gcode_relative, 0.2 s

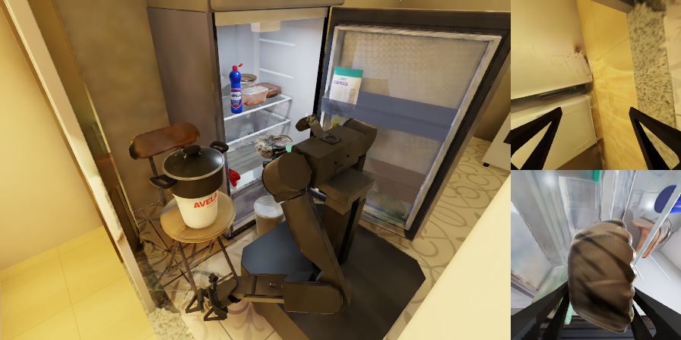R 418 -153 515, 95 -31 2, 0 4 100, 71. L 40 558 298, 32 80 -50, -19 -47 -86, 99. Camera -443 701 1224, 63 -53 -56, -64 -77 0

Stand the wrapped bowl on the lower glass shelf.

T1 G91 G1 X10.4 Y-24.0 Z30.9 A0.3 B-0.2 C-2.4 S30.3
T2 G91 G1 X0.0 Y0.0 Z0.0 A0.0 B0.0 C0.0 S99.7
